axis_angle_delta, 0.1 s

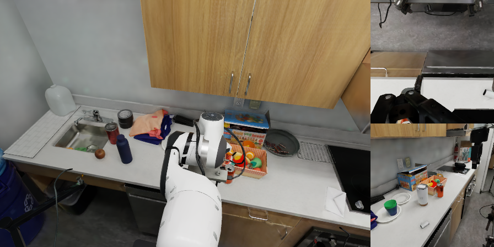R 352 5 344, -9 -1 -100, -1 100 -1, 88. Camera -143 -23 1122, 72 16 -67, 22 -98 0

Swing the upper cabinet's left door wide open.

position: 0.8 -0.6 0.3; rotation: -0.43 -0.32 0.85 2.9
